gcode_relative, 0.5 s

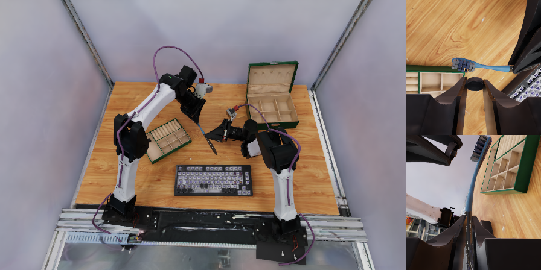R 360 17 98, 13 99 4, 32 -1 -95, 8. L 410 76 142, 15 -44 -89, -62 -74 26, 19. Camera -146 -47 954, 50 9 -86, 13 -99 -3

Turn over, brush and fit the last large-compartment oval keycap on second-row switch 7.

T1 G91 G1 X0.0 Y0.0 Z0.0 A0.0 B0.0 C0.0 S0.0
T2 G91 G1 X-0.1 Y-0.1 Z-0.3 A-0.2 B0.0 C0.2 S0.0
